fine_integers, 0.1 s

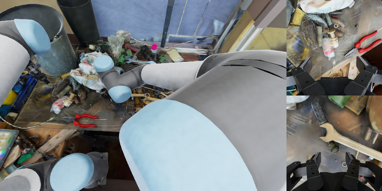R 362 125 57, 0 0 -100, 27 -96 0, 50. L 371 414 264, 0 0 -100, -66 -75 0, 85. Camera 18 1 706, 47 -5 -88, -7 -100 3
36233,12518,5727,-31097,-4222,53,4976,37124,41358,26385,-29405,11013,3,8493

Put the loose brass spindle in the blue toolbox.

36442,12917,5553,-31083,-4302,87,4970,37137,41369,26366,-29403,11013,1,8496
